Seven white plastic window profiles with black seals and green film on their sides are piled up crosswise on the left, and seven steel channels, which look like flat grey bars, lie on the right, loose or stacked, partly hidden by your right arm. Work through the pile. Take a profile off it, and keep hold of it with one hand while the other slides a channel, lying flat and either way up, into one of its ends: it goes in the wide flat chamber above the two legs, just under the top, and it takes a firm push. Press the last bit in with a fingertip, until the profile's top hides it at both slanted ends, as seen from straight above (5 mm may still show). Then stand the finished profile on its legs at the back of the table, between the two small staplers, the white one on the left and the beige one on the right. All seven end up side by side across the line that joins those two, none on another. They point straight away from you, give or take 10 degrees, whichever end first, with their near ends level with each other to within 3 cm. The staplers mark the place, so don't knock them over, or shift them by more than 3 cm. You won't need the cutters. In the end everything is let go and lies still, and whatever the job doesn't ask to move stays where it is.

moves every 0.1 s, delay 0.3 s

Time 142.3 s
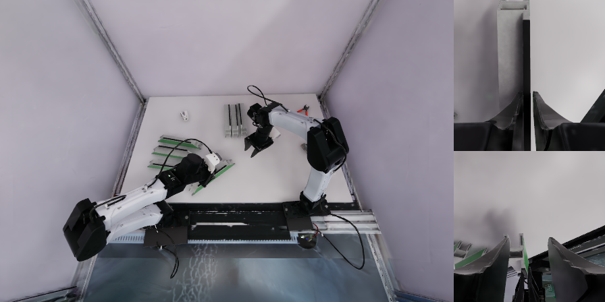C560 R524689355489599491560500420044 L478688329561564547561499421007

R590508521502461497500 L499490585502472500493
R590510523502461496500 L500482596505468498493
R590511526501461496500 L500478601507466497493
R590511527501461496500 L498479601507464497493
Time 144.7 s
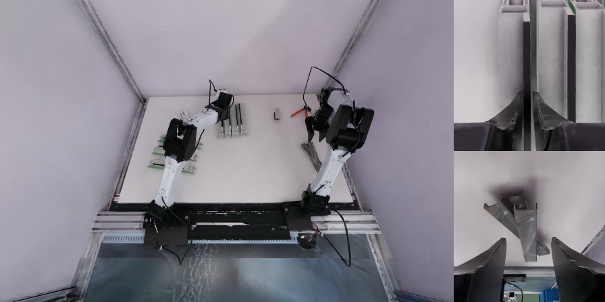C560 R604696376500600491600500503048 L484699423497566575600500504007

L493506506501497502513
L494506504500497502512
L495506499
L495506497497499501500
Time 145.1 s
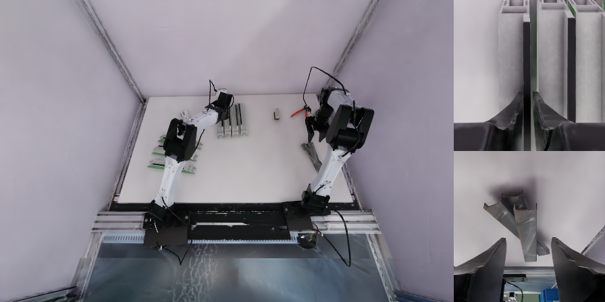C560 R604696376500600491600500503048 L484699425496564576600500505013

L496506496497500501500
L497506496497500501500
L498490498499500500500
L499473499502500498500
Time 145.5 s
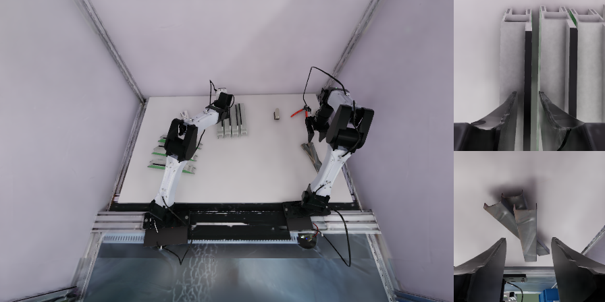C560 R604696376500600491600500503048 L484699426495563578600500507019

L499456501505500497500
L500439503509500495500
L492434495510500495500
L485430489511500494500
L471438473510497494509
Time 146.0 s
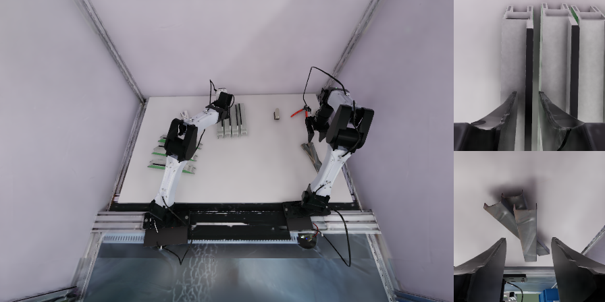C560 R604696376500600491600500503048 L484699425494564577600501507019

L463450463509494494509
L459467454508485493506
L459476451508478492500
L459481450509472492500
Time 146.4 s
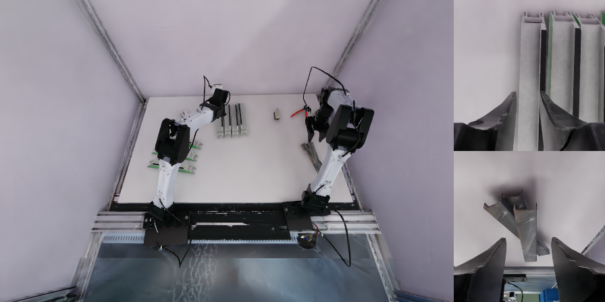C560 R604696376500600491600500503048 L478688419494562578600499509024

L458484448509469492500
L457485447510467492500
L456486445509466492500
L455490441508465492500
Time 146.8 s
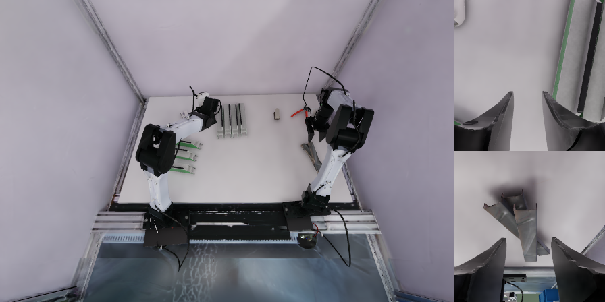C560 R604696376500600491600500503048 L462686401477562575595495532027

L455494438506465493500
L453498435505465493500
L452501432504466494500
L451503430503466495500
